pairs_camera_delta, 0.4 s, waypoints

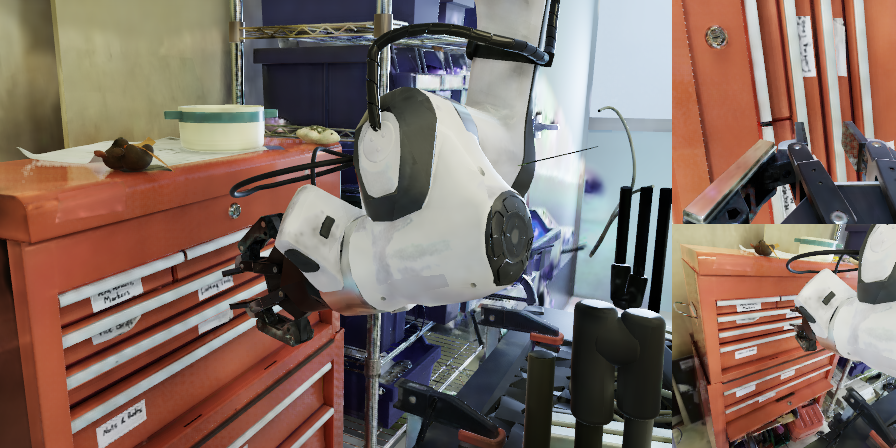R -109 71 695, -70 18 69, 23 97 -1, 30. Camera 418, 0 -97 -22

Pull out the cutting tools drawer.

position x=-55 y=+8 z=+11 rotation rx=+2.9 ry=-3.8 rz=+1.6 grip=-1
